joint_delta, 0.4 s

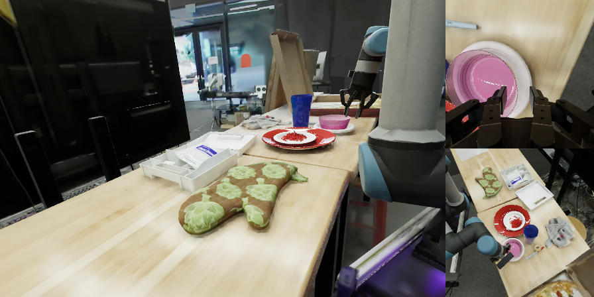R joints -236 -83 107 -113 -78 -4, 438 -313 73, 16 13 -98, -77 -61 -20, 32. Camera -61 573 280, 83 -46 -33, -52 -85 -10

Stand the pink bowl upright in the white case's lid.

R505512513475500504501
